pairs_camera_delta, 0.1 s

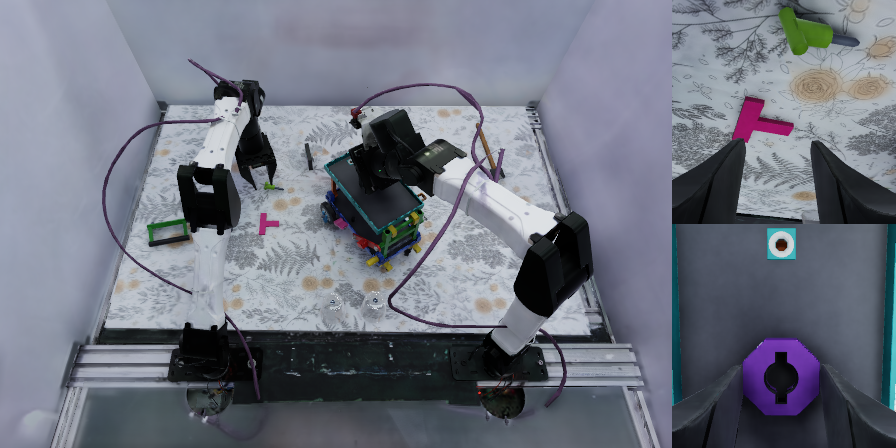R 74 -104 920, -37 -15 91, 84 -47 26, 42. L -189 -111 1061, 3 54 84, 95 -29 15, 36. Camera 937, -1 -50 -86

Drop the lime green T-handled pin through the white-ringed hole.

R: position x=+0 y=+0 z=+0 rotation rx=+0.0 ry=+0.0 rz=+0.1 grip=-42 | L: position x=+6 y=-13 z=-5 rotation rx=+3.9 ry=-11.3 rz=-11.4 grip=+1
